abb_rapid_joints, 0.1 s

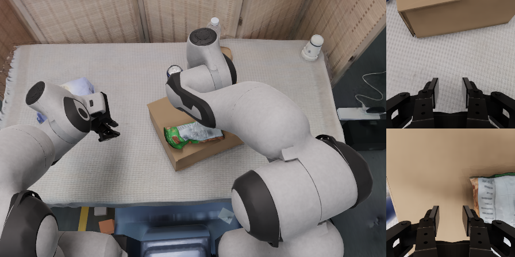R joints 1 0 17 -131 -3 132 50, 496 -103 207, 2 -3 -100, -97 -24 -1, 30. L joints -1 -12 3 -156 -38 141 63, 407 203 162, 9 -39 -92, -97 -25 1, 30. Camera -17 -47 1121, 40 -2 -92, -2 -100 2
T_ROB_R: MoveAbsJ [0.8,0.3,16.5,-130.8,-2.9,131.7,50.3], vmax, fine, tool0;
T_ROB_R: g_MoveTo 29.9;
T_ROB_L: MoveAbsJ [-1.1,-12.4,2.8,-155.5,-38.2,141.4,62.7], vmax, fine, tool0;
T_ROB_L: g_MoveTo 29.9;

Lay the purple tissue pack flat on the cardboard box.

T_ROB_R: MoveAbsJ [1.8,4.9,17.8,-126.3,1.8,131.7,48.9], vmax, fine, tool0;
T_ROB_R: g_MoveTo 30.0;
T_ROB_L: MoveAbsJ [1.9,-9.1,5.8,-152.3,-34.6,139.6,66.1], vmax, fine, tool0;
T_ROB_L: g_MoveTo 30.3;
